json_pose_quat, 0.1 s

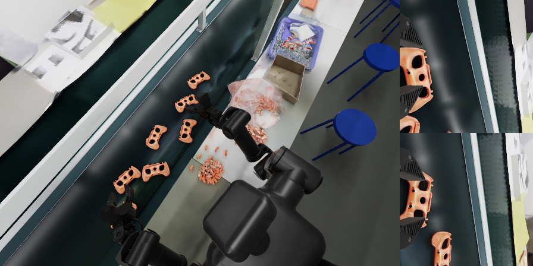R 541 -340 97, 83 -11 -55, -13 -99 1, 60. L 481 239 96, 79 -22 -58, -26 -96 1, 60. Camera 164 23 1018, 22 -26 -94, -75 -66 0
{"right": {"position": [0.541, -0.340, 0.097], "rotation": [0.033, 0.877, -0.055, 0.475], "gripper": 0.060}, "left": {"position": [0.481, 0.239, 0.096], "rotation": [0.064, 0.881, -0.117, 0.454], "gripper": 0.060}}

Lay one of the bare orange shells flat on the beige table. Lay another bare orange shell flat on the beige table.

{"right": {"position": [0.545, -0.338, 0.094], "rotation": [0.037, 0.881, -0.069, 0.467]}, "left": {"position": [0.479, 0.229, 0.093], "rotation": [0.063, 0.881, -0.117, 0.454]}}
